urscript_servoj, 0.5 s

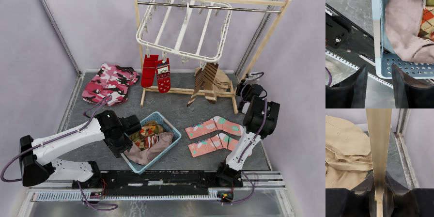R joints -26 116 60 47 -19 -4, 520 -493 122, 99 -10 -13, -10 -99 1, 12. L joints -58 69 62 -85 -12 -99, 89 158 149, 15 13 -98, 65 -76 -1, 33. Camera -193 1 891, 57 -2 -82, -1 -100 2
servoj([-0.4555, 2.0166, 1.0520, 0.8284, -0.3362, -0.0673]) # right
rq_move(220) # right
servoj([-1.0190, 1.1962, 1.0803, -1.4866, -0.2063, -1.7351]) # left
rq_move(157) # left

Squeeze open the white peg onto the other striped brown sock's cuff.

servoj([-0.4753, 1.9567, 0.9376, 0.8286, -0.3179, -0.0690]) # right
rq_move(226) # right
rq_move(156) # left
